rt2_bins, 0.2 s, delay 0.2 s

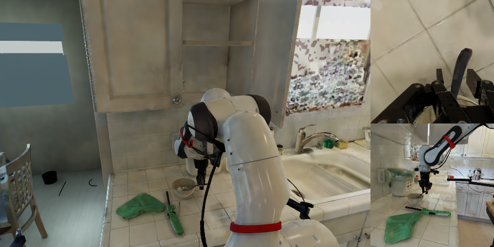R 645 -55 73, -2 -7 -100, -88 48 -2, 38. Camera -268 257 730, 92 -22 -31, -24 -97 0

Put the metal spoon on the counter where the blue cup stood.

0 128 128 128 128 128 128 146
